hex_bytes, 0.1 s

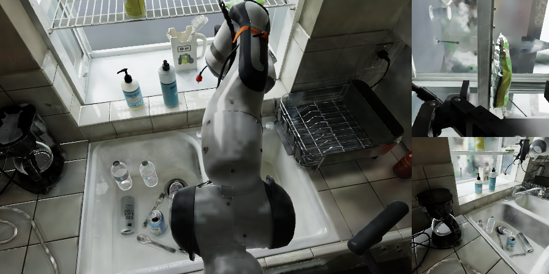R 115 452 823, -5 2 100, 0 -100 2, 87. Camera 885, 0 80 60, 100 1 0

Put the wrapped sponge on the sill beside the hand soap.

7FD7FF85680080080000B
